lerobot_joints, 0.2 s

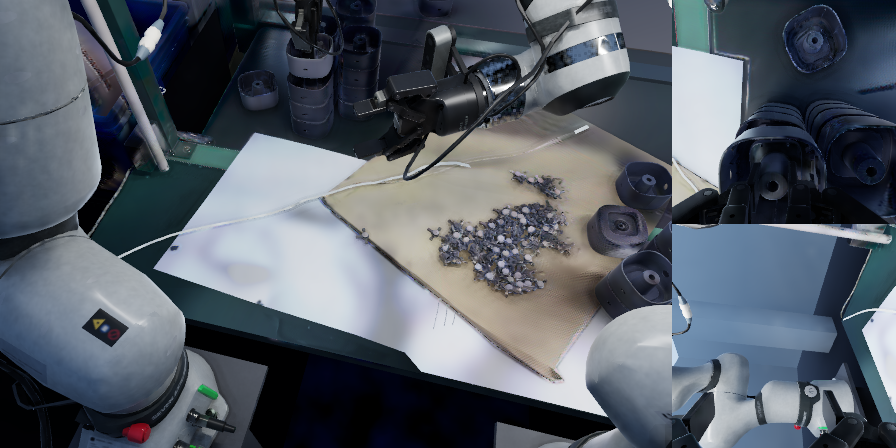R joints -37 27 54 -132 61 102 -60, 335 87 253, -51 86 -8, 16 0 -99, 90. L joints -18 19 15 -111 -8 127 -92, 603 224 165, -3 -2 -100, 100 3 -4, 26. Camera -121 -2 725, 54 13 -83, 23 -97 0
{"right_j1.pos": -36.8, "right_j2.pos": 26.7, "right_j3.pos": 53.9, "right_j4.pos": -131.7, "right_j5.pos": 60.9, "right_j6.pos": 101.7, "right_j7.pos": -60.4, "right_grip.pos": 100, "left_j1.pos": -18.3, "left_j2.pos": 18.7, "left_j3.pos": 14.6, "left_j4.pos": -110.7, "left_j5.pos": -7.9, "left_j6.pos": 126.5, "left_j7.pos": -91.7, "left_grip.pos": 29}

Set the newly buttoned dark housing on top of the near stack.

{"right_j1.pos": -36.6, "right_j2.pos": 27.5, "right_j3.pos": 53.6, "right_j4.pos": -131.3, "right_j5.pos": 61.1, "right_j6.pos": 101.6, "right_j7.pos": -60.2, "right_grip.pos": 100, "left_j1.pos": -18.9, "left_j2.pos": 17.1, "left_j3.pos": 14.6, "left_j4.pos": -114.9, "left_j5.pos": -6.6, "left_j6.pos": 131.2, "left_j7.pos": -90.6, "left_grip.pos": 0}
